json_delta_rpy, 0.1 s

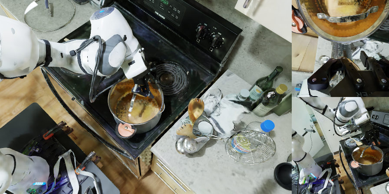R 517 -184 223, 13 -43 -89, 97 25 2, 37. Camera 208 -416 936, 34 29 -89, 66 -75 1

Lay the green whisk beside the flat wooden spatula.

{"arm": {"position": {"x": -0.9, "y": -10.1, "z": -0.9}, "rotation": {"roll": -1.0, "pitch": -0.2, "yaw": 0.1}, "grip": 0.42}}
